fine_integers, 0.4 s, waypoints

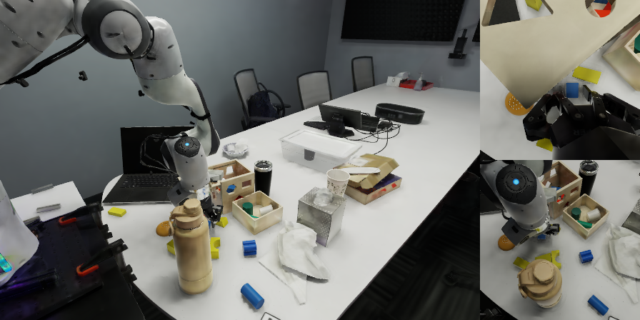R 502 -11 21, 20 16 -97, 63 -78 0, 53. Camera 124 -655 630, 57 69 -44, 76 -64 -1
50222,-1060,2092,-28589,-10119,-3720,5315

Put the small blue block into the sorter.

50231,-1081,1973,-28598,-10195,-3703,4918
